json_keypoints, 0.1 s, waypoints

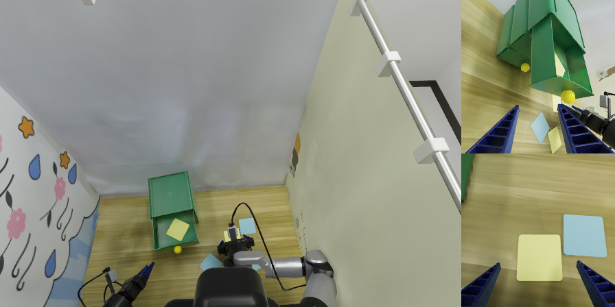R 351 -49 62, 62 13 -77, 21 -98 1, 97. L 227 292 198, 83 -35 -43, 12 -64 76, 51. Camera 67 -22 1368, 49 -2 -87, -3 -100 0
{"right": {"points": [276.6, -64.5, 154.4, 339.3, 7.7, 61.3, 363.5, -106.6, 62.3]}, "left": {"points": [126.9, 334.5, 249.8, 230.9, 269.7, 224.7, 222.1, 315.3, 170.9]}}

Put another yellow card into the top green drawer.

{"right": {"points": [274.4, -63.9, 138.3, 338.2, 7.9, 45.8, 360.5, -106.7, 45.8]}, "left": {"points": [126.2, 333.1, 250.2, 231.0, 269.2, 225.1, 221.2, 315.0, 170.5]}}
